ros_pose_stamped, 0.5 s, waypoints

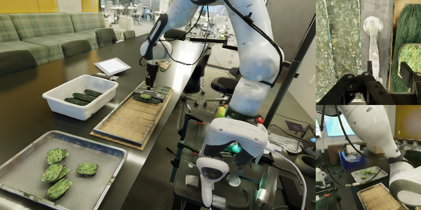R 532 -284 91, 2 0 -100, -9 100 0, 48. Camera 123 716 586, 28 -82 -50, -92 -38 12
pose: {position: {x: 0.5319, y: -0.2838, z: 0.0908}, orientation: {x: -0.044, y: 0.999, z: -0.001, w: 0.008}}
gripper: {position: 0.0475}

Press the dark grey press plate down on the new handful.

pose: {position: {x: 0.5379, y: -0.2998, z: 0.0571}, orientation: {x: -0.050, y: 0.999, z: -0.002, w: -0.002}}
gripper: {position: 0.0472}
